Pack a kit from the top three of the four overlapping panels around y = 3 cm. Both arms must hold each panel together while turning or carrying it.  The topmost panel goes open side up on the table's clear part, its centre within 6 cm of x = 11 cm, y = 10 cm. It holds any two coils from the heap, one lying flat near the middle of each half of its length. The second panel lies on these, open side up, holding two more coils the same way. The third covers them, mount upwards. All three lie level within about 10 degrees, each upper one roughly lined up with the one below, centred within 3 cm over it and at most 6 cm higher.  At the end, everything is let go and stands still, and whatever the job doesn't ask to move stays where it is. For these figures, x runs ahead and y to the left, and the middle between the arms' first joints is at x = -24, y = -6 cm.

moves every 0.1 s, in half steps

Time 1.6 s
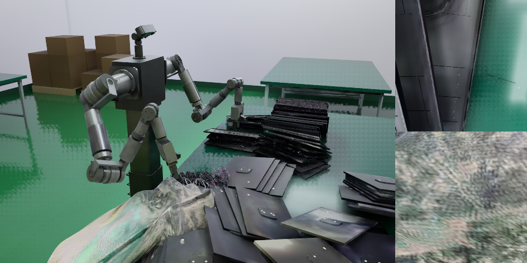C519 R469673596529595490529481406080e407664585 L558686784499600498463497407080e509663811

R524478525493486494494
R549458550488474490493
R561448560485470489489
R562448562484468487491e577458490
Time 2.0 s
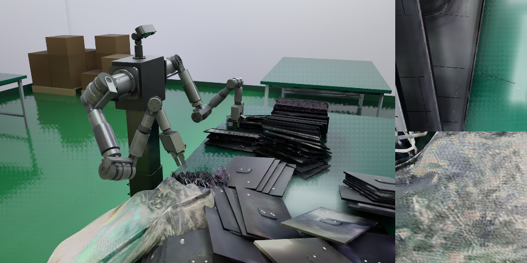C519 R477666604536592487542472413070e417662587 L558686784499600498463497407080e509663811

R561448560484468487489e572452486
R558448553483470489491
R561446560484470487489
R559446561486470486491
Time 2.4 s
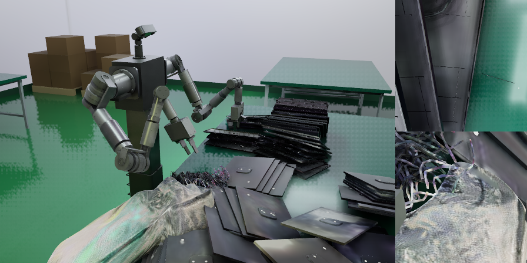C519 R491654619549586486558456432055e434652587 L558686784499600498463497407080e509663811

R559448561485468489489e564454510
R559448561485468489491e561454514
R533470532491482493500
R508492510
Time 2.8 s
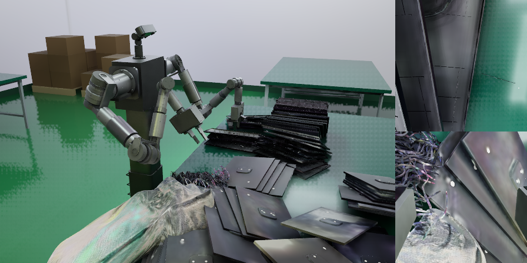C519 R500645628557581489566446447046e444645590 L558686784499600498463497407080e509663811

hold
hold
R499504498
R501504497
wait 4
R507506506e500504504
R522526524500496500500e495518515
R541554547499492498500e486534526
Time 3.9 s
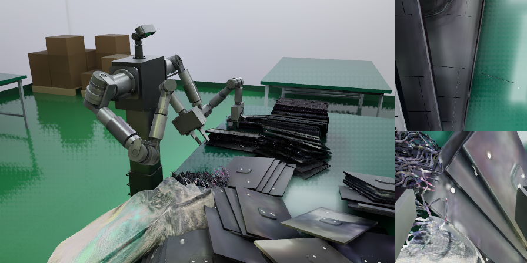C519 R504649631558581489566446448046e443648592 L558686784499600498463497407080e509663811

R556582569497488499500e480548537
R560606586493482498500e474558550
R557624600490478495500e466564558
R545634609487476494500e459564560
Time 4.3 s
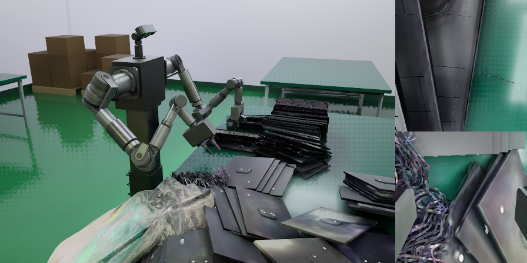C519 R518670649564577493569439460046e437659602 L558686784499600498463497407080e509663811

R532636618485472493500e457560563
R515632625482468492500e455554562
R502614619481468490500e457546557
R490596610484470491500e461538549
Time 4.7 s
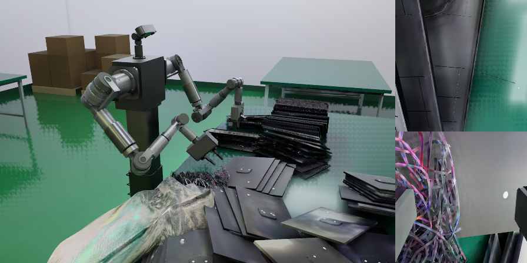C519 R523694674571570498569429485046e428669613 L558686784499600498463497407080e509663811

R482572590489476493500e469526537
R485544557494486496500e481516522
R491516522497494499500e492506507
R498504505
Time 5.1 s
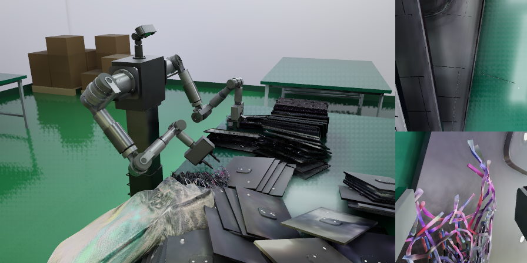C519 R521702684573568501568427495046e425673617 L558686784499600498463497407080e509663811

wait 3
L501500497e500500500
L502502493499506498500e501500497
L504504488501514497500e501500497
L507504480501520497500e502498495
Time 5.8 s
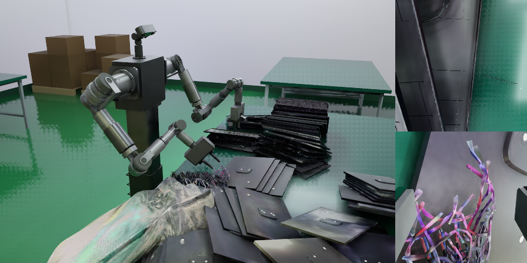C519 R521702684573568501568427495046e425673617 L558687782499600498457498410080e509663810

L511506472500524496500e504498492
L511508468502530495500e503498490
L511508462502536495500e504496488
L513508455502540493500e504496488
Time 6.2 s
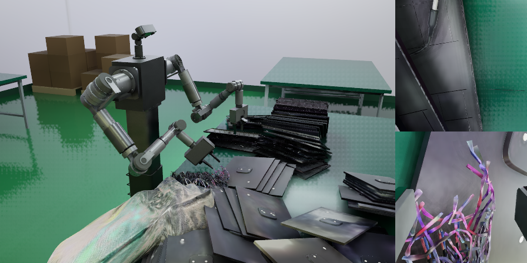C519 R521702684573568501568427495046e425673617 L561689776502600499439501421080e509663809

L513510450504544492500e503496486
L512512446505550492500e503496486
L511512443505552492500e503496484
L511512438507556489500e504496483
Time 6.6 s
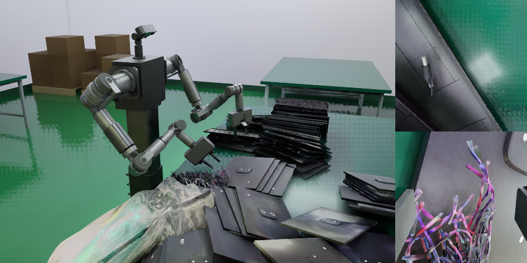C519 R521702684573568501568427495046e425673617 L564691764510599500412509453080e510662805

L510512434507558489500e504494483
L508514431508560488500e503494480
L508514429510562488500e503494480
L504514426511566489500e505492479
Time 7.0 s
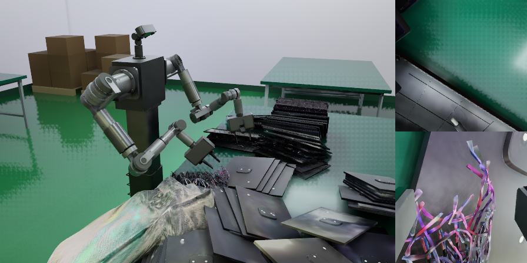C519 R521702684573568501568427495046e425673617 L567694749519598499402519499080e511661801

L500514427513566489500e503494480
L499514423514566486500e502494478
L497514422513566484500e500494478
L493512424515568484500e501494480
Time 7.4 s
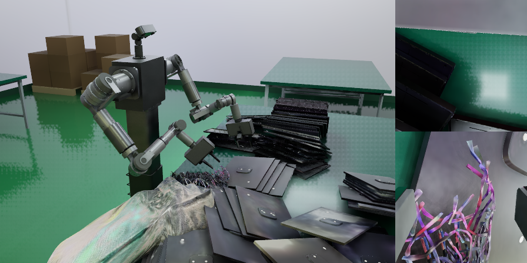C519 R521702684573568501568427495046e425673617 L567697733529596497417527550080e511659797

L490512427516566485500e500494478
L489514425518566485500e500492477
L486512428518564485500e500492478
L484512429518562485500e501492480
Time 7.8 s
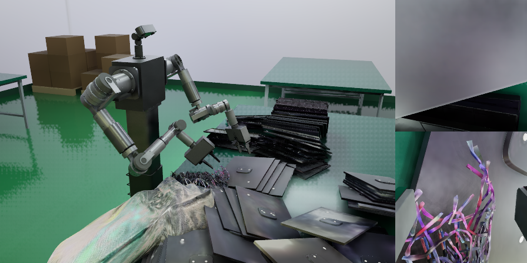C519 R521702684573568501568427495046e425673617 L565700717538592492455525586080e511658793

L483510432517560483500e501492480
L481510437517556483500e499494481
L480510441518554485500e499494481
L479510444518552485500e499494481
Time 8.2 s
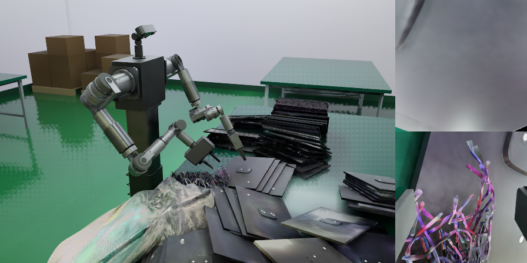C519 R521702684573568501568427495046e425673617 L561702703544589486499516599080e511657789

L479508450515546484500e499494485
L479508455514542486500e499496485
L481506460513536489500e499496485
L484506463512532487500e500496487
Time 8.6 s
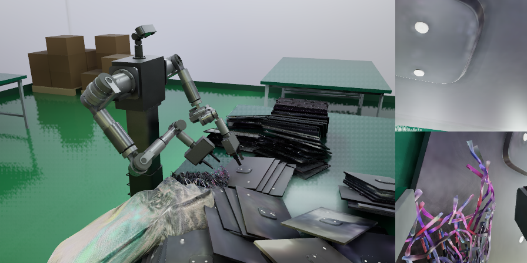C519 R521702684573568501568427495046e425673617 L557703694549585481530504595080e511656786

L486506469511528489500e498496490
L487504477508522493500e500498494
L490502485504514494500e500498496
L495502491503508497500e499500498
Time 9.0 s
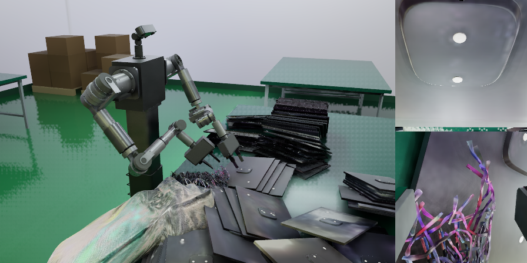C519 R521702684573568501568427495046e425673617 L555704689550584478543498590080e511655785

Le499500498
hold
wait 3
R504502499 L509506496
R507504495 L518512491
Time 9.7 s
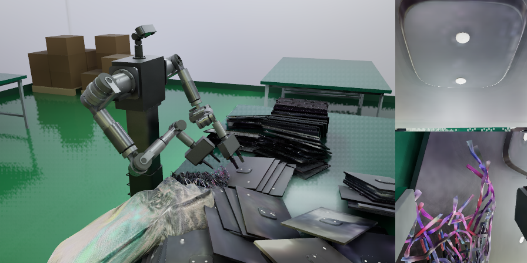C519 R521702684573568501568427495046e424673618 L556705688550583478544497590080e510655784

R507504495 L522514492e472516487
R507504495e482512520 L522514492e462522484
R506502498e479514523 L505514492
R496506501 L504516494
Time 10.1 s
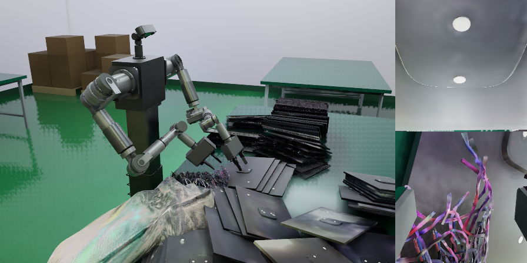C519 R522703683573568501568427495046e422674619 L560707686550583478544497590080e506657781

L511518494e473516491
L509516496e468518489
Re490506514 L496516495
Re489508515 L499510498
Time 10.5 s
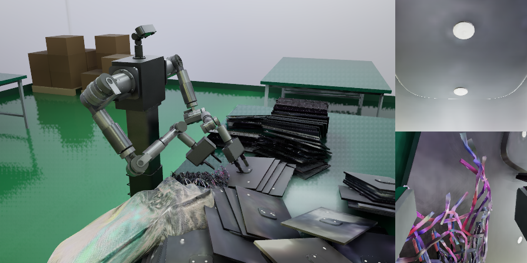C519 R522703683573568501568427495046e421675620 L562710686551583478544497590080e503659780

L502508499
L500504500499500498476e487508499
L498502501499500498476e487508499
L496504500501500502486
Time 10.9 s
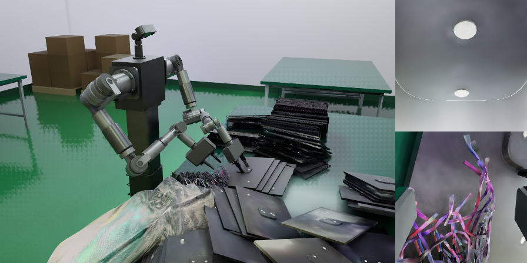C519 R522703683573568501568427495046e420675621 L562710685552583478544497590071e501660779

L498502501501500502486
L500500500500500500486
L498488501502500506490
L496476501506500511490
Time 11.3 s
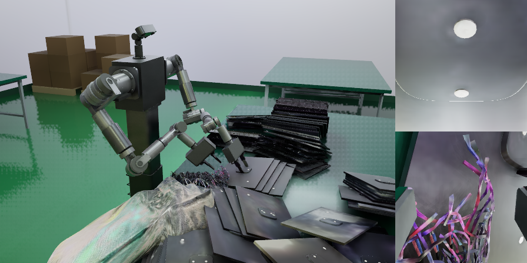C519 R522703683573568501568427495046e420675621 L561710686549585479545496589071e502659778

L497470497506500511490
L500478494502500506490
R506498500500502500509e498502511 L502482495506500517490
R511496500500500500509e500502513 L504482499514498531490
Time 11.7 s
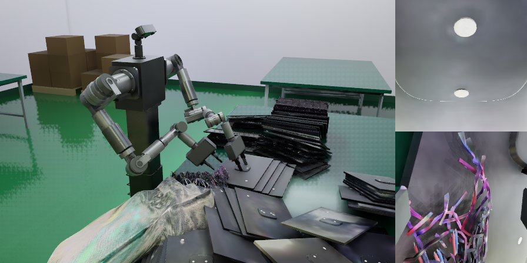C519 R523702682573568501568427495053e420675622 L561707686537591485545496589071e505654774

R513504501501500502509 L508476493507498519490
R519514499501500502506 L507482491e524474495
R522518500 L501496497e522484507
R523518500 L508496504
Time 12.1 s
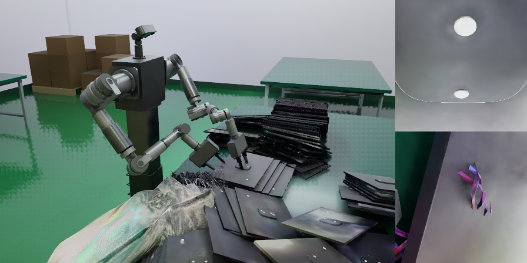C519 R527705682573569501569428494060e421675623 L561705685533594487545497589071e509647770

R523518500
R522518500 L500500500503500501490
R522518500
R515512501
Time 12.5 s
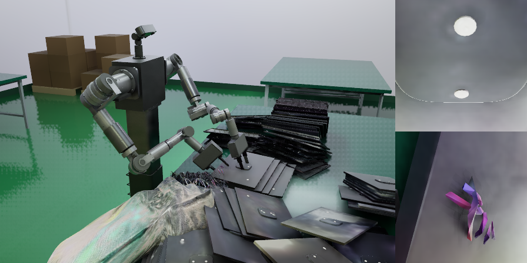C519 R532709682573569501569428494060e422675624 L562705686533594487545496589071e510646770

R510492498500500489489 L502496499501500504490e516482498
R506474500503498480489e467514493 L500494500503500507490e521472492
R504474499504496477495e460516489 L507488502505500507490
R501484497503498486500 L504492499504500505490
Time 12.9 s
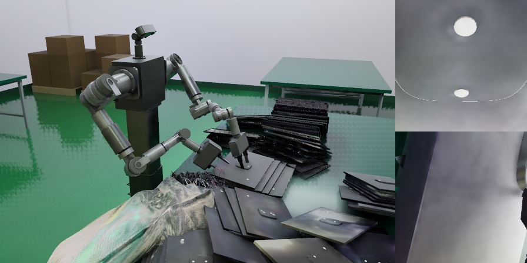C519 R533705683581559504559419495052e417677623 L562704685528595489545497589071e512643769

R497488497504498482487 L503488497
R498476501507496467488 L501486497
R492482496506496466485 L501486497
R493484494506498466488 L503484497e514480497
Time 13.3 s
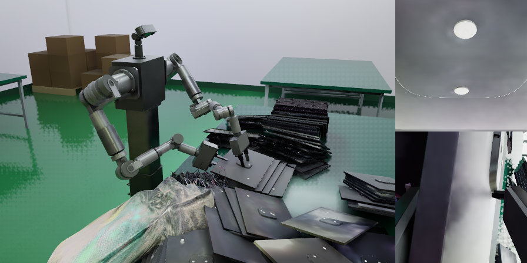C519 R534699683592537509538408491034e407679620 L562701685528595489545497589071e513641768

R497480497508498465484e428520518 L503484497e516478496
R497480499511498466487e427520534 L506484498
R495498498508500486484 L506490500
R493512498504500505487 L504492499
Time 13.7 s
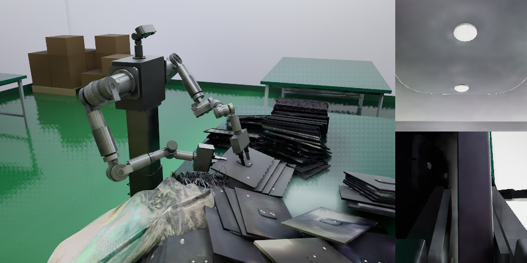C519 R534695683597520512522403486011e397682622 L563698684528595489545497589071e515639768

R502490499506492504500 L504490499
R502480499508486505500 L504490499
R504480494506486504500 L503492497
R504478494505486502500 L503492497
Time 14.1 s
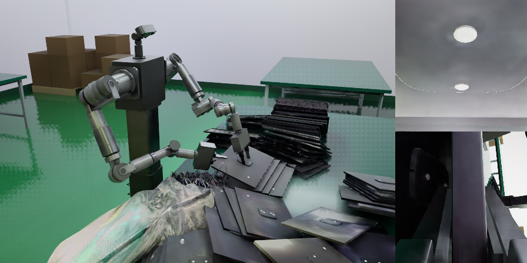C519 R534692683595523521527405483010e402679612 L563697684527596489545497589071e516637767

R504482494505488502500 L503492497
R505482496505488502500 L502492499
R504486494505488502500 L502492499
R502488495503492501500e504492482 L502496499e509486496
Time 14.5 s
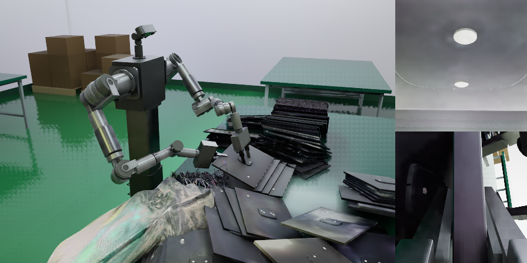C519 R534690683592524531531407481010e408674602 L563695684527596489545498589071e516636767

R502490495503492501500e499494485 L502496499e509484496
R499494498507492502500 L504494500
R502490495504492500500 L504494499
R503492497504490500500 L504496500
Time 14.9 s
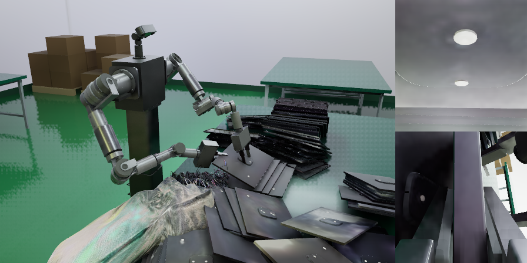C519 R534688683589524538533408480010e409672597 L564694683527596489545498589071e517635767

R503490497504490500500 L503496501
R502492495503494501500 L502496499
R501492497502494499500e502492489
R500484500509482501492e523464453 L504492499
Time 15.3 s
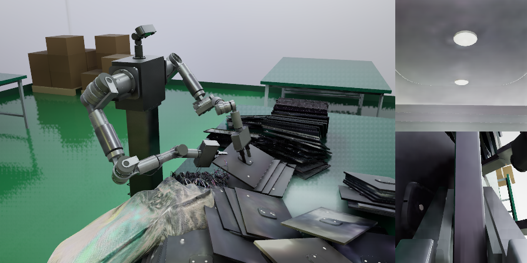C519 R534686684586523545535409480009e412668591 L564694683527596489545498589071e517634767

R499480496516472503492 L506488498
R506486487509484501492 L506490498
R507496489 L504496500
hold
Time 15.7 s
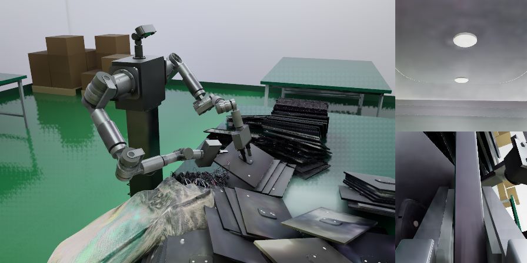C519 R534684683581520555537410479009e418659582 L564692682527595488545498590071e518633766

hold
hold
hold
hold
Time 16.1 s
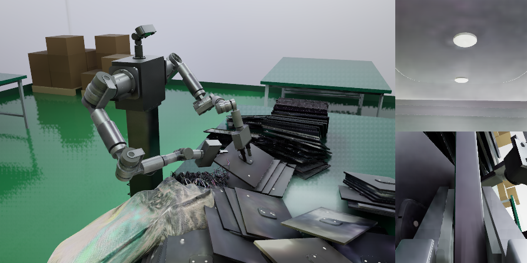C519 R534684683581520555537410479009e418659582 L564692682527595488545498590071e518633766

hold
hold
L501500502503500501514
L501500502503500501510
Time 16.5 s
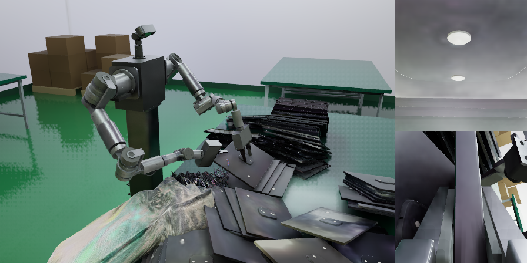C519 R534684683581521555538410478009e418659582 L565692683527596489545497589078e518633766

hold
hold
hold
hold
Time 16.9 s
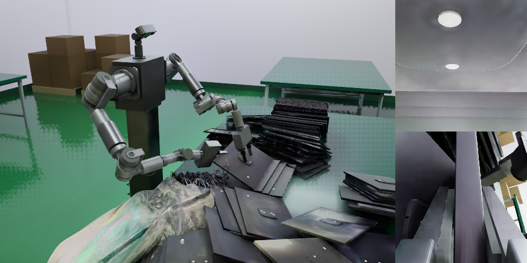C519 R534685683581521555539411478009e418659582 L565692683527596490545497589080e518633766

L497488499494496507500
L497474499486492514500
L499470503479486518500
L498472507476482522500
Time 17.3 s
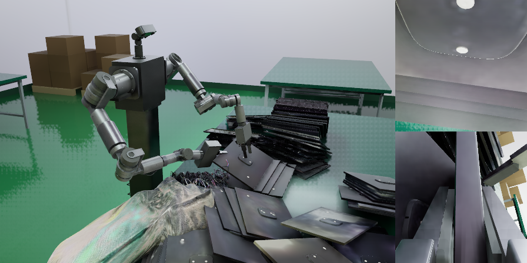C519 R534685683581521555539410478009e418659582 L565687683518596480538512592080e520634770

L494478513475482524490e529512553
L489484517475482524490e528516564
L495484527476482522486
L489482528475482524488
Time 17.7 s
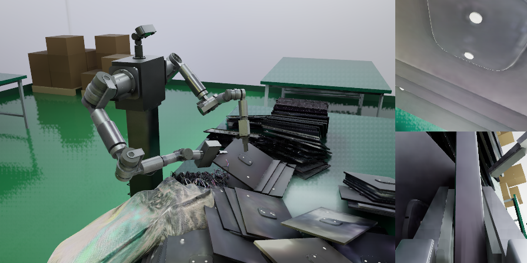C519 R534685683581521555539410478009e418659582 L562682686504593463521535591064e523638781

L485482529475482524485
L483480528475482524488e498538563
L480482531475482524491e497538565
L483480534477484524494
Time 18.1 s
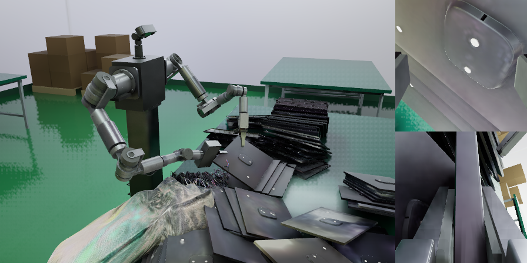C519 R534685683581521555539410478009e418659582 L557677691494584446502554584048e522647793

L480480533475482524500
L481478530477482524500
L478478532475482524500
L478478534474482522500
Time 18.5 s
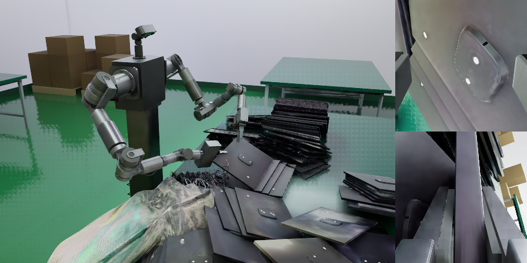C519 R534685683581521555539410478009e418659582 L553671698488571430480567571047e515657802

L477480534475482524500
L480480531477484524500
L487490518486490514500
L496502508498496505500
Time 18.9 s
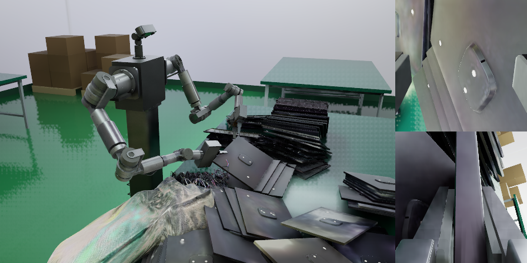C519 R534685683581521555539410478009e418659582 L550668703487559420465573559047e507664808

hold
hold
hold
L491504504496500500500
L480508510491498499500
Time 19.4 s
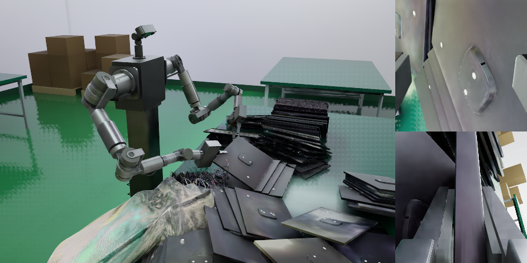C519 R534685683581521555539410478009e418659582 L548668703487557419465574558047e506666809

L474512512489496500500
L474514512489496500500
L474516512491496499500
L475516514491496499500
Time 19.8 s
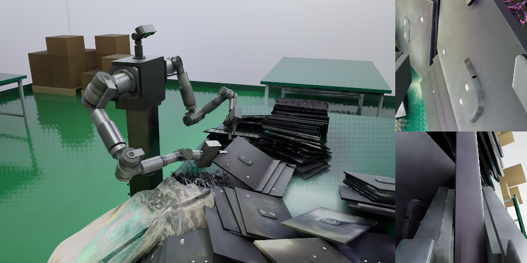C519 R534685683581521555539410478009e418659582 L543669705490551414464579550047e496672812

Re492510507 L474512512492496501500
Re490510508 L482520509492496501500
L489526506489496500500
L489530506489496500500
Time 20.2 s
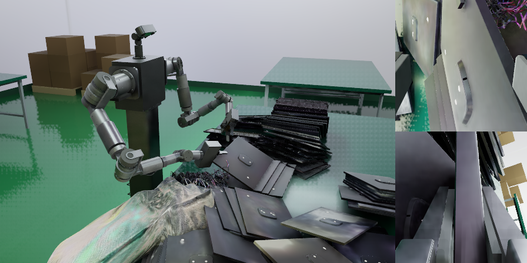C519 R534685683581521555539411478009e417660582 L541673707494545411464582544047e488676816

L489532506489496500500
L489530506487496500500
L489528506490496502500
L504522499490494502485
